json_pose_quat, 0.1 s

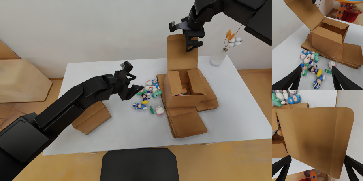R 709 -217 289, 21 -3 -98, 98 2 21, 99. L 500 19 245, 43 -77 -47, -87 -50 3, 59. Base. Camera 220 24 672, 50 0 -87, 0 -100 0
{"right": {"position": [0.709, -0.217, 0.289], "rotation": [0.085, 0.696, 0.710, 0.064], "gripper": 0.099}, "left": {"position": [0.500, 0.019, 0.245], "rotation": [0.269, 0.745, -0.422, 0.441], "gripper": 0.059}, "base": [0.000, 0.000, 0.000]}

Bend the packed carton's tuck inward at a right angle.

{"right": {"position": [0.697, -0.217, 0.299], "rotation": [0.086, 0.695, 0.710, 0.070], "gripper": 0.100}, "left": {"gripper": 0.060}}
